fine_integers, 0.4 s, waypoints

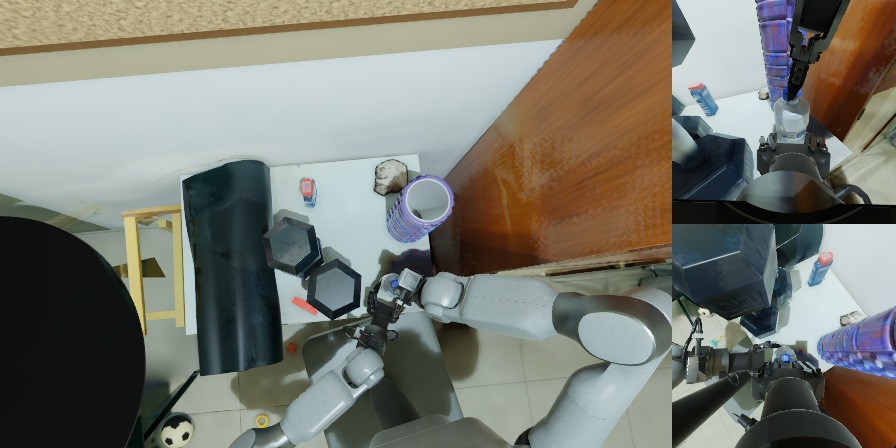R 397 -95 176, 17 17 -97, 73 -69 1, 23. L 396 -96 67, 64 -54 -55, -64 -76 0, 66. Camera 404 78 1421, 16 -5 -99, -30 -95 0
39665,-9541,17599,-27883,-11996,-3410,2348,39599,-9574,6699,23584,-8628,12735,6608

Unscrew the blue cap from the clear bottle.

39701,-9594,17666,-22329,-19570,-2703,10,39537,-9827,6933,23533,-8603,12745,2539
